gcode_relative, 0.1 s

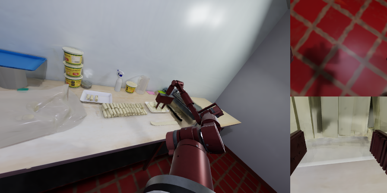R 285 -955 62, 7 -7 -100, -72 -70 0, 62. L 460 420 -392, 49 2 -87, 2 -100 -1, 92. Base. Head -64 40. Camera 199 -44 555, 26 -86 -44, -84 -42 33

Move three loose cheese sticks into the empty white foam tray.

T1 G91 G1 X-0.2 Y-1.2 Z-2.8 A0.2 B0.4 C-0.1 S62.0
T2 G91 G1 X0.0 Y0.0 Z0.0 A0.0 B0.0 C0.0 S91.3
